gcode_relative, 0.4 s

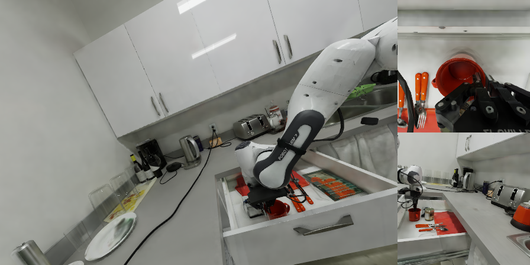R 678 213 -115, 0 0 -100, 73 68 0, 10. Camera 390 633 413, 77 -62 -14, -62 -68 -38

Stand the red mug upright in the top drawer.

G91 G1 X-0.2 Y-0.2 Z37.7 A-1.2 B-0.2 C2.2 S40.0
